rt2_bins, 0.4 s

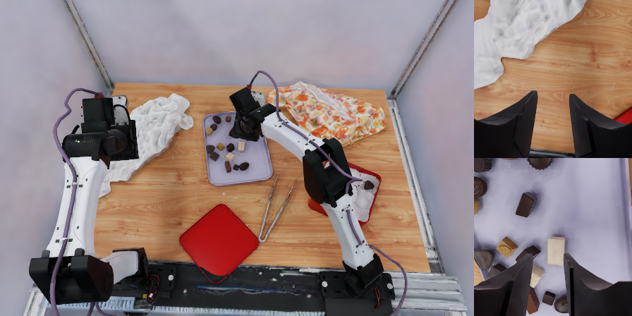R 470 27 68, 55 16 -82, -3 -98 -21, 33. L 288 335 240, 63 7 -77, 12 -99 0, 32. Camera -168 14 976, 51 3 -86, 4 -100 -1

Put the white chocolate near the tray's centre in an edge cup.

0 128 128 128 128 128 128 155 128 128 128 128 128 128 163
